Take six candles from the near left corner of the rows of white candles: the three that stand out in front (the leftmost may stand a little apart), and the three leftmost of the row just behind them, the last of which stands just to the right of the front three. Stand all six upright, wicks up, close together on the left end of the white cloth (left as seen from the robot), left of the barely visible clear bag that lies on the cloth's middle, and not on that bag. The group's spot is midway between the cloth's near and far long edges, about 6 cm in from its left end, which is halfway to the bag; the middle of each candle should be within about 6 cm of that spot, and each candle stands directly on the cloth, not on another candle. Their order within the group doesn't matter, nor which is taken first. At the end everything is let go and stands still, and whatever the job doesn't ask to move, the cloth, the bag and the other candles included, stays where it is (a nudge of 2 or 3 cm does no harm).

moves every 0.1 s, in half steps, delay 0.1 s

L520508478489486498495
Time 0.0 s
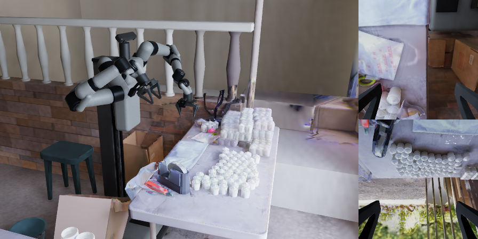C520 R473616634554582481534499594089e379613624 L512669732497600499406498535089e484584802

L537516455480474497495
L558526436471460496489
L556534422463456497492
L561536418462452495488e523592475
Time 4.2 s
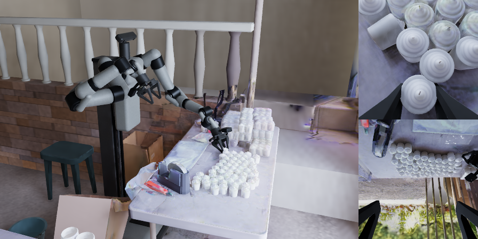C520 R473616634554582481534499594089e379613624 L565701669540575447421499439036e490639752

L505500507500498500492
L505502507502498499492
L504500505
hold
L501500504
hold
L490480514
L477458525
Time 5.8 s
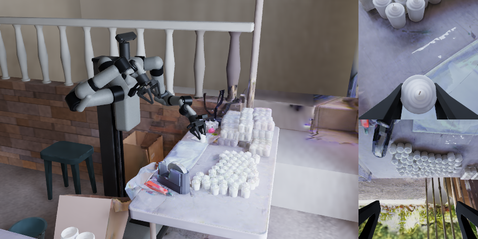C520 R473616634554582481534499594089e379613624 L529689687538573444418499443036e469650780

L462556518
L478554499e467518497
L489540493e471522485
L488520490
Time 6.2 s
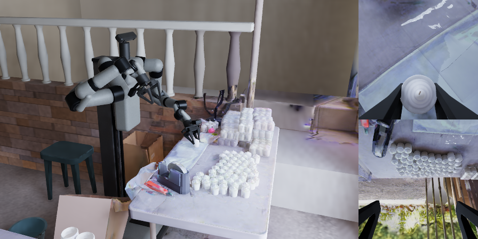C520 R473616634554582481534499594089e379613624 L525699690538575446417501444036e463652784

L493506494498500501514
L498502494498500501513
L496500495498502501510
L496500495
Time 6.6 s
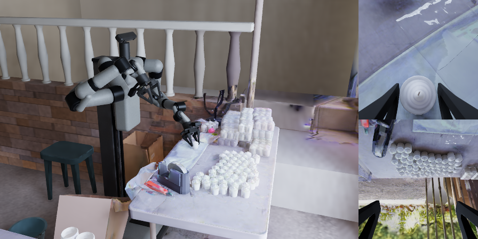C520 R473616634554582481534499594089e379613624 L524700690538575445417500444046e461653783

L494500496e492506496
L494500496e492506495
L495502498
hold
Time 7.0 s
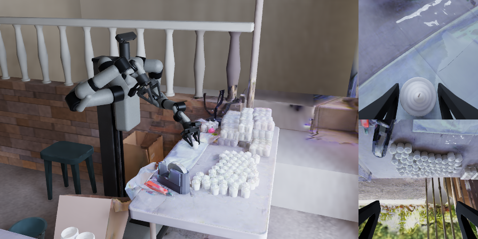C520 R473616634554582481534499594089e379613624 L525700689538574445417500444047e461653783

hold
L492482507
L488464515
L493440515
L497436516
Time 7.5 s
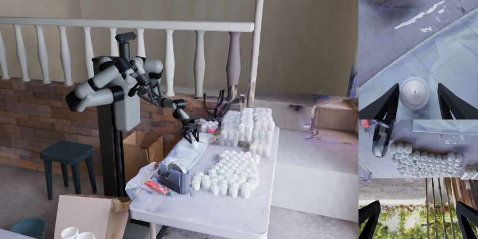C520 R473616634554582481534499594089e379613624 L523693690536574443417499445047e461654782

L538442488502494499500
L577458465502488499500e540516423
L612472444500484496500e554512397
L618482433497484497500
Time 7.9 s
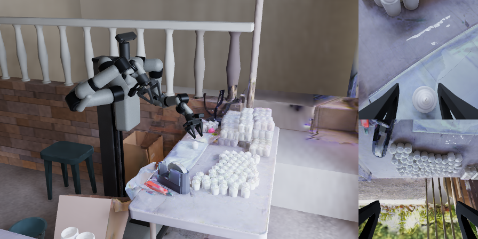C520 R473616634554582481534499594089e379613624 L534685685540575447420500440047e466654774

L605496438497486499500
L593494445497486499500
L572502452499492496500
L555512458
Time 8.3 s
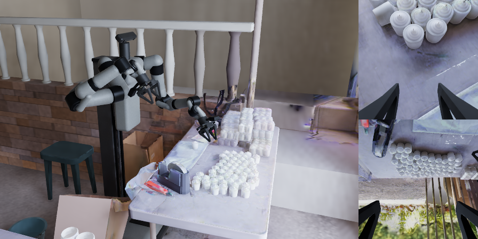C520 R473616634554582481534499594089e379613624 L550687676543575450426499433047e475653759

L537520463
L529528468e511492462
L514514476e503498473
L505498485
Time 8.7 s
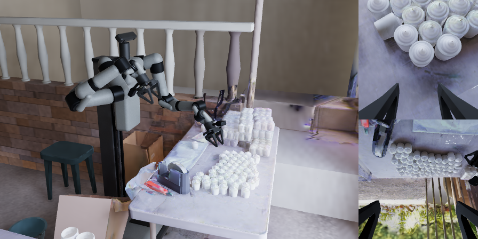C520 R473616634554582481534499594089e379613624 L557693670544575451426500433047e479650752

L502492495
L502496499
L502496499
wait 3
L510514492
L518528485
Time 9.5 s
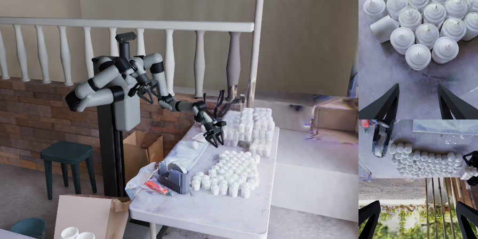C520 R473616634554582481534499594089e379613624 L558692669545575451426500433047e479650750

L523542481501498502500
L523540477
L525524476
L521510477
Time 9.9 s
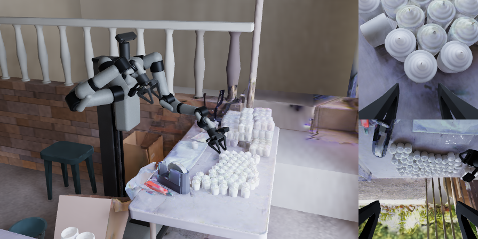C520 R473616634554582481534499594089e379613624 L562701665544575451426499432047e482647744

L521500477
L521500477
L515498484
L510496492
